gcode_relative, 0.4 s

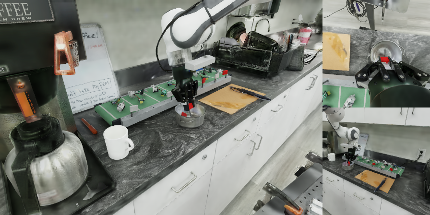R 542 198 64, -30 -8 -95, -26 96 0, 30. Camera 46 625 425, 75 -45 -49, -52 -86 -1

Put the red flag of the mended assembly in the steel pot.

G91 G1 X-0.4 Y0.1 Z0.3 A0.0 B0.0 C0.0 S0.0
